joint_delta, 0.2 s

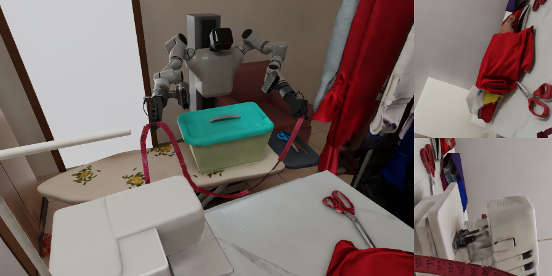R joints 55 95 -36 -43 -168 -24 78, 697 -513 294, 94 -33 -12, 9 -11 99, 1. L joints -76 -92 141 52 177 34 -201, 706 71 215, 96 -16 -24, -28 -30 -91, 1. Camera 1328 -604 644, -78 32 -53, 38 92 0

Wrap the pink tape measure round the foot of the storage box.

R500500500500500500500499 L500501497500500499504499
